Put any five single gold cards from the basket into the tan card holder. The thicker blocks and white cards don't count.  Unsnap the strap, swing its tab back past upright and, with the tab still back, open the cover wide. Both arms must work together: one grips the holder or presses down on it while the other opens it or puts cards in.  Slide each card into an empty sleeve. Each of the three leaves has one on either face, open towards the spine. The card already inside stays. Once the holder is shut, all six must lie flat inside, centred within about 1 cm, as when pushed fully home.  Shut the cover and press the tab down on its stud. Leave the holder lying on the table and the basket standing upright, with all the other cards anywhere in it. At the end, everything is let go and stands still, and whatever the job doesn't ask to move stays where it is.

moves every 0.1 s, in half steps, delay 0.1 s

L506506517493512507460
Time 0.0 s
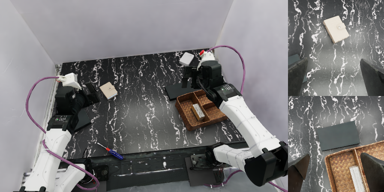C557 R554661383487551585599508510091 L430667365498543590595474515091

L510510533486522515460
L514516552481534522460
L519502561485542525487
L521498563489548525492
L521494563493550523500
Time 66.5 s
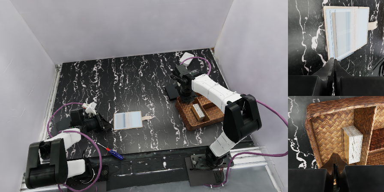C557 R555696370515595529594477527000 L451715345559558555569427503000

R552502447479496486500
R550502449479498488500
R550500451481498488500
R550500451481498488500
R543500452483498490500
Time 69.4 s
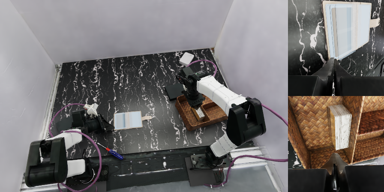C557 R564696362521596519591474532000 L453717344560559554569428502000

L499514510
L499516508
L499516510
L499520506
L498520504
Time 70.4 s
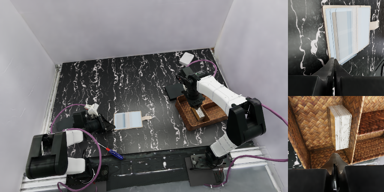C557 R564696362521596519591474532000 L454718345562556556567426499000

L494520495493498505500
L494520495493498505500
L494520495493498505500
L494520495493498505500
L494518495493496505500
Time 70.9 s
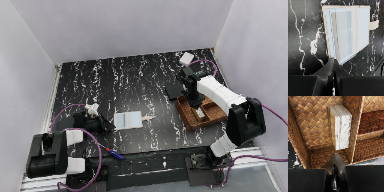C557 R564696362521596519591474532000 L454718345562555556567426499000

L494520495493496505500
L494520495493496505500
R502512504 L494520495493496505500
R505524509 L494518495493496505500
R507532511 L494520495493496505500
R507530507 L494520495493496505500
R506530505 L494520495493496505500
R506530505 L495520493493496505500
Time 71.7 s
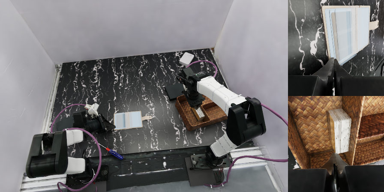C557 R564698364520596521591474531000 L454718346562555556567426499000

R506534505 L495520493493496505500
R508536503494500497500 L494520495493496505500
R508536503494500497500 L495520493491496505500
R506532503 L495520493491496505500
R506526501 L495520493491496505500
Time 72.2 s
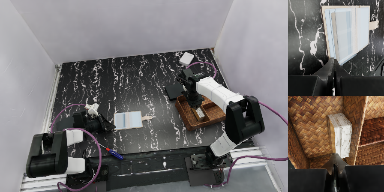C557 R565701365521596520591474531000 L454718346562555556567426499000

R506520501 L495520493491496505500
R504518498 L495518493493496505500
R506518497 L495518493493496505500
R505518494494500499500 L495520493493496505500
R507518495494500499500 L495518493493496505500
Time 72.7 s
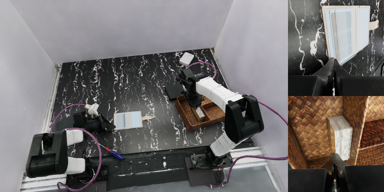C557 R565702366520596521592474531000 L454718346562555556567426499000

R505514494 L495518493493496505500
R502508496 L495518493493496505500
L495520493491496505500
L495518493493496505500
L495518493493498505500
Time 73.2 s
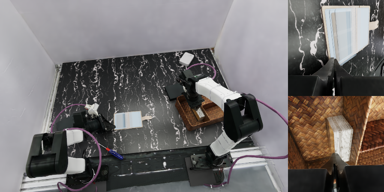C557 R566704365521596519591474531000 L454718346562555556567426499000

L495518493493498505500
L495518493493498505500
R500506500 L495518493493498505500
R502512502 L495518493493498505500
R502512502 L495518493493496505500
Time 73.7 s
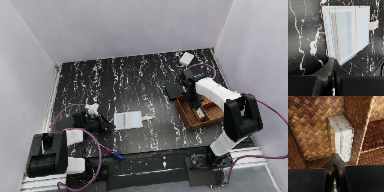C557 R565705365521596518591474531000 L454718346562555556567426499000

R502508504 L495518493493496505500
R500504504 L493518493493496505500
R500502504 L493518493493496505500
L495518493493498505500
L495518493493498505500
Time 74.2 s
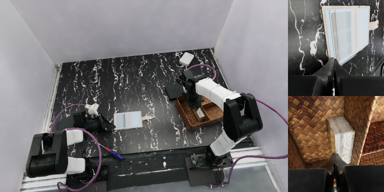C557 R566706365521596519591474531000 L454718346562555556567426499000

L493518493493498505500
L493518493493496505500
L495518493493498505500
L495518493493498505500
L493518493493496505500
L493518493493496505500
L493518493493498505500
L493520493491496505500
R500504500 L495520493491496505500
R502508502 L493518493493496505500
R502512502 L493518493493496505500
R504514502 L493518493493496505500
R502510502 L493518493493498505500
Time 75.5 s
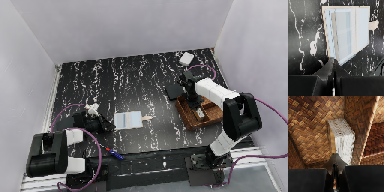C557 R566707365521596518591474531000 L454718346562555556567426499000

R502510502 L493518493493498505500
R500510500 L493518493493496505500
R500510500 L493518493493496505500
R500510500 L493518493491496505500
R500510500 L493520493493498505500
R500510500 L493518493493496505500
R498508500 L493518493491496505500
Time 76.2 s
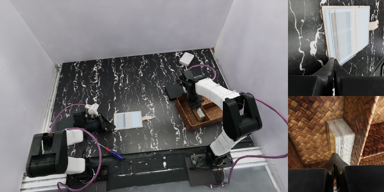C557 R566707366521596519591474532000 L454718346562555556567426499000

R498508500 L493518493491496505500
R498508500 L493518493491496505500
R498508500 L493518493491496505500
R498508500 L493520493491496505500
R498508500 L493518493491496505500
R492510497 L493518493493496505500
R486510496 L493518493491496505500
R481510494 L493520493491496505500
R477510491 L493518493491496505500
R473508491 L493518493491496505500
R471506491 L493518493491496505500
R473502491 L493518493491496505500
R477496491 L493518493491496505500
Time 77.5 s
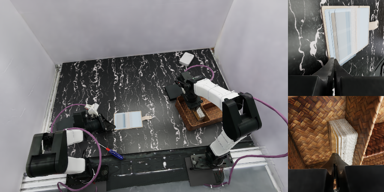C557 R565707365522595520591472532000 L454718346562555556567425499000

R481492492 L493518493491496505500
R483488492 L493520493491496505500
R483482494 L493518493491496505500
R483478494 L493518493491496505500
R485478494 L493518493491496505500
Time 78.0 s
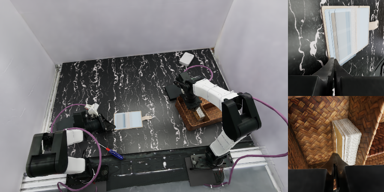C557 R563707365522596520591473531000 L454718346562555556567425499000

R487478494 L493518493491496505500
R486478496 L493518493491496505500
R486478498 L493518493491496505500
R488480501 L493518493491496505500
R494488499 L493518493491496505500
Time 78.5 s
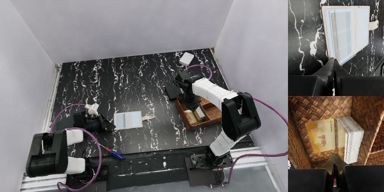C557 R562705364521596519591474531000 L454718346562555556567425499000

R500494496 L493518493491496505500
L493520493491496505500
L493520493491496505500
L493520493491496505500
L493518493491496505500
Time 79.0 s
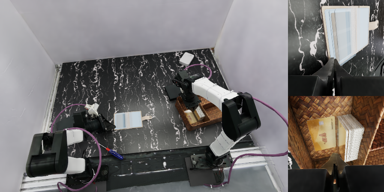C557 R561704364521596517592474531000 L454718346562555556567425499000

L493518493491496505500
L493518493491496505500
L493518493491496505500
L493518493491496505500
R502488500496484498500 L493518493491496505500
R506476499492470495500 L493518493491496505500
R508468497489458495500 L493518493491496505500
R511462495485450494500 L493520493491496505500
R511464491483446494500 L493520493491496505500
R513466489481444492500 L493518493491496505500
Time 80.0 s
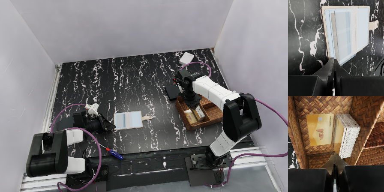C557 R562700364519597517584475549000 L454718346562555556567425499000

R515472490481444492540 L493518493491496505500
R515472490481444494540 L493518493491496505500
R513476491481442494540 L493520493491496505500
R511476493480442496540 L493518493491496507500
R511480495480442496540 L493518493491496505500
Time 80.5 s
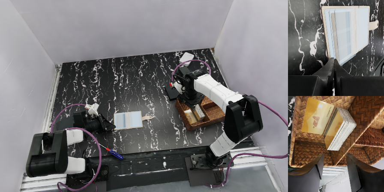C557 R564696363518597514566477572047 L454718346562555556567425499000

R511482495482442496537 L493520493491496507500
R511486495482442496514 L493518493491496505500
R511488495482442496508 L493518493491496505500
R508490497482444498500 L493518493491496505500
R506492499482444498500 L493518493491496507500
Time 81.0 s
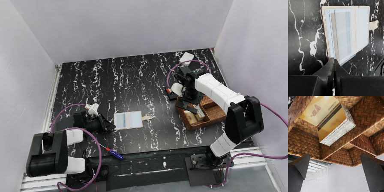C557 R565693363516598510539484591090 L454718346562555556567425499000

R504496498482444500500 L493518493491496507500
R504498498484442500500 L493520493491496505500
R504502498484442500500 L493520493491496505500
R502506496484442500500 L493518493491496507500
R503512494482444500500 L493518493491496507500
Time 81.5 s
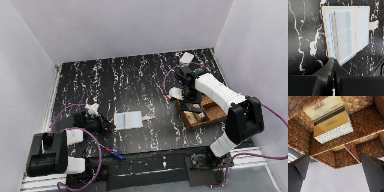C557 R565693364513599508506491599090 L454718346562555556567425499000

R503518492480444500500 L493518493491496507500
R503524488480444500500 L493520493491496505500
R504530486480444500500 L493518493491496507500
R504528482482456500500 L493518493491496507500
R506522487486472500500 L493518493491496507500
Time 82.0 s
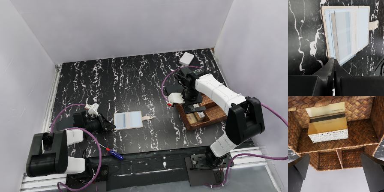C557 R564694365511599505478498597090 L454718346562555556567425499000

R503514488490484501500 L493518493491496505500
R505514489492492501500 L493518493491496505500
R506514487492494501500 L493518493491496505500
R507514487492496501500 L493520493491496507500
R505512489494498501500 L493518493491496507500
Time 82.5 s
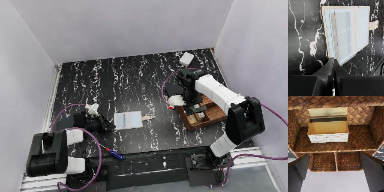C557 R564695364510599503468501595090 L454718346562555556567425498000

R505506492 L493518493491496507500
R502502496 L493520493491496507500
L493518493491496505500
L493520493491496505500
L493518493491496507500
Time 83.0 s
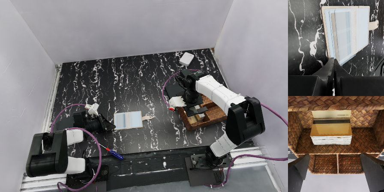C557 R564696363509600501468502595090 L454718346562555556567425498000

L493518493491496507500
L493518493491496505500
R504512496 L493518493491496505500
R508524497 L493518493491496505500
R508532497 L493518493491496507500
R506530503 L493518493491496507500
R501524508 L493520493491496507500
R499516512506498503500 L493518493491496505500
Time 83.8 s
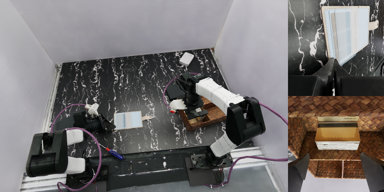C557 R566701360511599498469505595090 L454718346562555556567425498000

R499512512 L493518493491496505500
R499512512 L493518493491496507500
R499516508 L493518493491496505500
R501518508 L493518493491496505500
R499514508 L493520493491496505500
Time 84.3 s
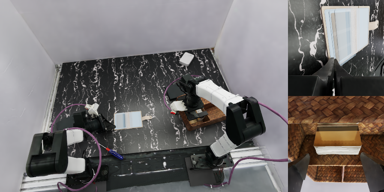C557 R567704360510599499469504595090 L454718346562555556567425498000

R499508510 L493520493491496505500
R497502510 L493520493491496507500
R497500510 L493518493491496507500
R497500508 L493518493491496505500
R497500508 L493518493491496505500
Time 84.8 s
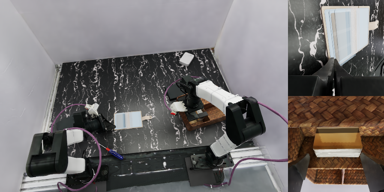C557 R567705361510600500469503595090 L454718346562555556567425498000

R497500506 L493518493491496507500
R498500504 L493520493491496507500
L493520491491496507500
L493518493491496505500
L493518493491496505500
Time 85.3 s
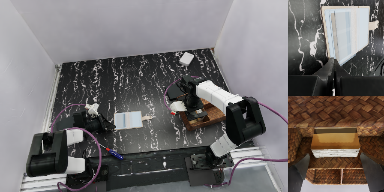C557 R567705362509600501468502595090 L454718346562555556567425498000

L493518493491496507500
L493518493491496505500
L493520493491496507500
R500506500 L493518493491496507500
R500512500 L493518493491496505500
R500512500 L493518493491496505500
R500510500 L493518493491496507500
R500506500 L493520491491496507500
R500506500 L493520491491496505500
R500506498 L493518493491496505500
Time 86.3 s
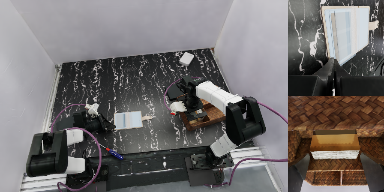C557 R567706362509600502468501595090 L454718346562555556567425498000

R500506498 L493520491491496507500
R500504498 L493520491491496507500
L493518493491496505500
L493518493491496505500
L493520491491496505500
L493518491491496507500
L493518491491496505500
L493520491491496505500
L493520491491496505500
L493518493491496507500
L493518491491496505500
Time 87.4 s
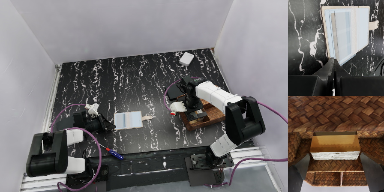C557 R567707362509600501468502595090 L454718346562555556567425498000

L493518493491496505500
R500504500 L493518491491496505500
R498510500 L493518491491496505500
R498514500 L493520491491496507500
R498516502 L493520491491496507500
R498514504 L493518491491496505500
R498514504 L493520491491496505500
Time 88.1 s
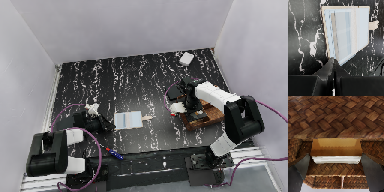C557 R567709361510600500468503595090 L454718346562555556567425498000

R498510504 L493520491491496505500
R498506504 L493518491491496505500
R498502504 L493518491491496505500
L493520491491496505500
L493520491491496505500
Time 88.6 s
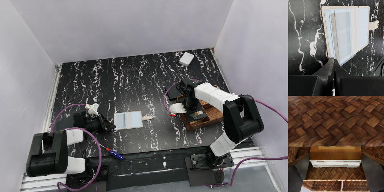C557 R567710362509600501468502595090 L454718346562555556567425498000

L493518491491496505500
L493518491491496505500
L493520491491496505500
L493520491491496507500
L493520491491496505500
L493520491491496505500
L493520491491496505500
L493520491491496505500
R498498500500500500489 L493520491491496505500
R500498500500500500489 L493520491491496505500
R500498500500500500492 L493520491491496507500
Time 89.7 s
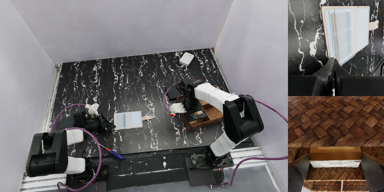C557 R567710362509600501469502595087 L454718346562555556567425498000

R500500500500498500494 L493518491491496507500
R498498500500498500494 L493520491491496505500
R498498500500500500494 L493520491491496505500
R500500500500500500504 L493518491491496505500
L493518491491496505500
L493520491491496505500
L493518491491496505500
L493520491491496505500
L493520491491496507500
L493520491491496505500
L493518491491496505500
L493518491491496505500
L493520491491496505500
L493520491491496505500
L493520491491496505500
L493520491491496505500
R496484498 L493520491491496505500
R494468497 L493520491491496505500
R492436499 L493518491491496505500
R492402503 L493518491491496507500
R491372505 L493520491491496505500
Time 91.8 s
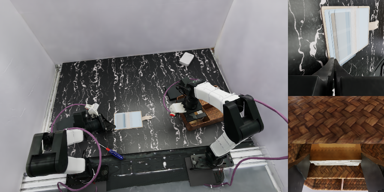C557 R566706362510600500468503595086 L454718346562555556567425498000

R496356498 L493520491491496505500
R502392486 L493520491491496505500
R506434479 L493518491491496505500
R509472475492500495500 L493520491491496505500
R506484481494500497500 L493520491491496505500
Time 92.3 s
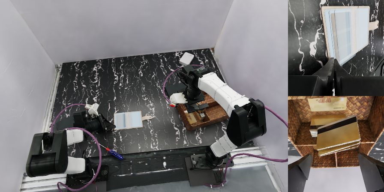C557 R565690363509600501469502595080 L454718346562555556567425498000

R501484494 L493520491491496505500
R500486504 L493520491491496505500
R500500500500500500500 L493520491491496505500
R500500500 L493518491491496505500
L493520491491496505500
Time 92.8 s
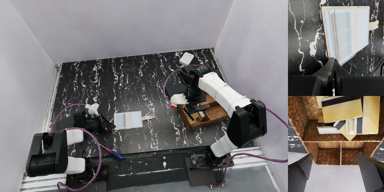C557 R565688361510600499469504595080 L454718346562555556567425498000

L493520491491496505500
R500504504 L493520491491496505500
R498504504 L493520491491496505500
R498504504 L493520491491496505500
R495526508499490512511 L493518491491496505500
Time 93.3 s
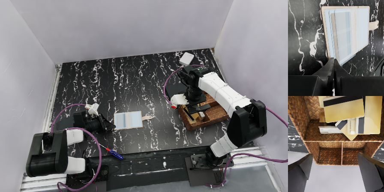C557 R565688361510599499469504595080 L454718346562555556567425498000

R491546513496482522511 L493518491491496507500
R491546511496482520508 L493520491491496505500
R493554509495480524500 L493520491491496505500
R489552511495478524500 L493520491491496505500
R491556511495478526500 L493520491491496505500
